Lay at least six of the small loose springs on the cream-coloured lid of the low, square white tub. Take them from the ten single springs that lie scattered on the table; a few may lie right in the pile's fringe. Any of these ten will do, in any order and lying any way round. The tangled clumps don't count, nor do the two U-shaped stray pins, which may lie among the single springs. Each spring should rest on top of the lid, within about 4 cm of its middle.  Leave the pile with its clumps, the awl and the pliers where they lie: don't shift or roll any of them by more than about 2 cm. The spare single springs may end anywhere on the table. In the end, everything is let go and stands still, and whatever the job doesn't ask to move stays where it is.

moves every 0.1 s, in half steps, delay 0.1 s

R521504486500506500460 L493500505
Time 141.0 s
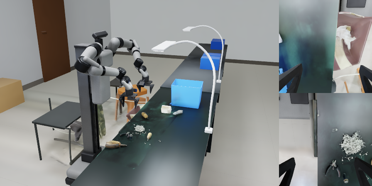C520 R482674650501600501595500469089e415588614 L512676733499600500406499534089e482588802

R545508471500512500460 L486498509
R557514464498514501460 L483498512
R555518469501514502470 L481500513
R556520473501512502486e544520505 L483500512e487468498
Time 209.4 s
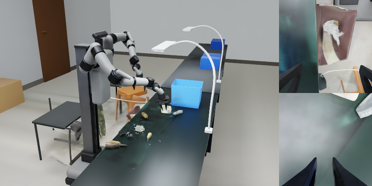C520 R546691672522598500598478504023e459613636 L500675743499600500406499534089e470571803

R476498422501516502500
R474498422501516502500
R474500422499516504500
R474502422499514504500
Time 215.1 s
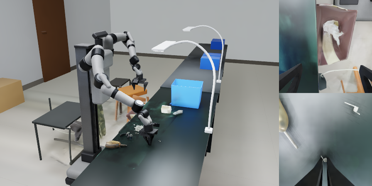C520 R516707581509599491584487448006e439615620 L500675743499600500406499534089e470571803

R498500501500502500495
R498500501500500500495
hold
hold
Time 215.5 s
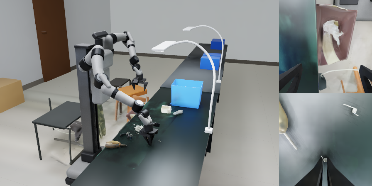C520 R516707582510599491584487448006e439614619 L500675743499600500406499534089e470571803

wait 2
R501476502
R500452500
R503432503500496500495
R506420506500494500495
R511436530500492500495
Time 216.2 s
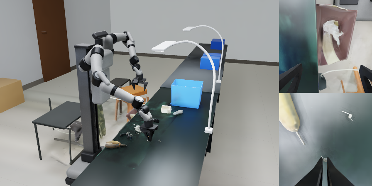C520 R517697585510599492587487452006e436609617 L500675743499600500406499534089e470571803

R513456546500490500495
R515474560501488502495
R514484563501490502495
R516488562501490502495
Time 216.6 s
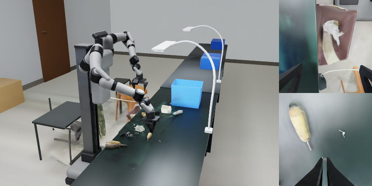C520 R520692596511599492590487459006e435605617 L500675743499600500406499534089e470571803

R521488565500490500495
R521492565500490500495
R525494574502488499495
R523494570500488500495
